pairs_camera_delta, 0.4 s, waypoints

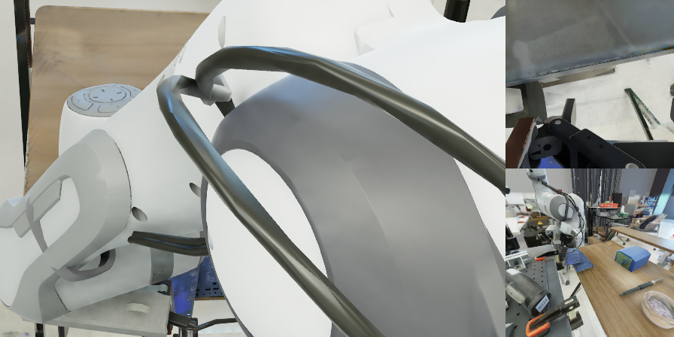R -172 202 832, -14 77 62, -99 -13 -6, 90. Camera 859, 17 -45 -87

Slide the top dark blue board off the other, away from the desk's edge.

position x=-3 y=-3 z=+5 rotation rx=+0.6 ry=-0.1 rz=-0.2
